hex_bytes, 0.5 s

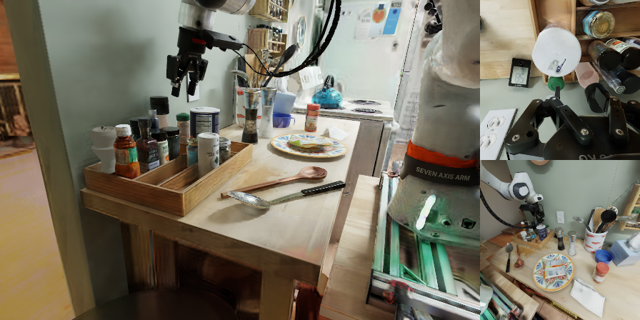R -154 99 785, -22 97 8, -48 -4 -88, 63. Camera 293, 1 35 94, 100 -3 0

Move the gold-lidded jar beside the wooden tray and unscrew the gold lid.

A1C97186683E96F977483
